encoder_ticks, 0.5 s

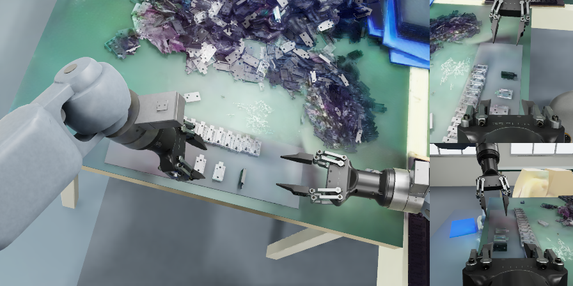R joints -47 28 -20 85 44 23 -45, 393 -161 61, 28 90 -34, 95 -30 0, 53. L joints 23 -52 25 -91 -8 21 62, 414 -8 55, -6 -66 -75, -99 13 -3, 53. Camera 152 201 864, 33 -26 -90, -9 -96 25
1515,2365,1821,3011,2547,2304,1539,53,2307,1457,2331,1014,1959,2289,2757,53

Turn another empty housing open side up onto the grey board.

1487,2296,1879,3001,2612,2327,1458,54,2208,1306,2442,1095,2045,2340,2820,54
